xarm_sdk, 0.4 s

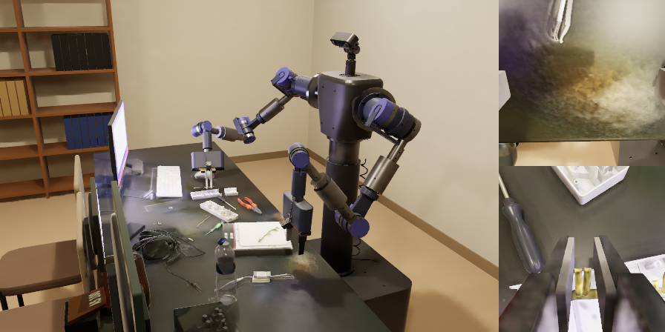R 534 -243 67, 14 57 -81, 97 -23 1, 11. L 421 474 115, 2 0 -100, -1 -100 0, 90. Camera 1028 1676 890, -32 -88 -34, -94 34 0
right.set_servo_cartesian([533.8, -242.5, 67.5, 179.5, -36.1, 76.7])
right.set_gripper_position(107)
left.set_servo_cartesian([421.4, 473.7, 114.5, 179.8, -1.4, -0.4])
left.set_gripper_position(850)

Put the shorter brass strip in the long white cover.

right.set_servo_cartesian([513.6, -246.6, 54.2, 179.8, -36.5, 84.8])
right.set_gripper_position(0)
left.set_servo_cartesian([421.4, 473.7, 114.5, 179.8, -1.4, -0.5])
left.set_gripper_position(842)
